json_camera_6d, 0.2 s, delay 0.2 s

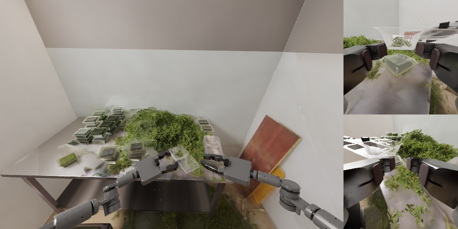R 228 323 841, -79 -6 61, 58 -39 71, 46. L 29 318 875, 84 -21 49, 53 44 -73, 72. Base. Camera 816, 2 -87 -49
{"right": {"position": [0.228, 0.323, 0.841], "rotation": [-0.199, -0.919, -0.342, 0.580, -0.391, 0.715], "gripper": 0.046}, "left": {"position": [0.029, 0.318, 0.875], "rotation": [0.065, -0.875, -0.479, 0.532, 0.437, -0.725], "gripper": 0.072}, "base": [0.000, 0.000, 0.000]}

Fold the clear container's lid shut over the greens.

{"right": {"position": [0.195, 0.379, 0.838], "rotation": [-0.193, -0.920, -0.340, 0.583, -0.386, 0.715], "gripper": 0.020}, "left": {"position": [0.029, 0.318, 0.875], "rotation": [0.065, -0.875, -0.479, 0.532, 0.437, -0.725], "gripper": 0.055}, "base": [0.000, 0.000, 0.000]}
